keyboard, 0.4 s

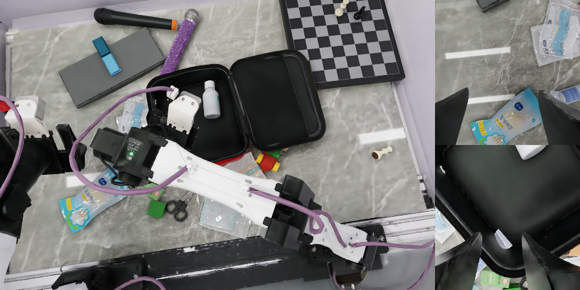R -103 644 149, 21 78 60, 92 6 -40, 51. L -348 605 123, -3 73 68, 100 0 5, 85. Camera 767, -1 98 20, 100 1 0

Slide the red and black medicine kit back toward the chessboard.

R> a22 r3 s7 i1 q15 l4
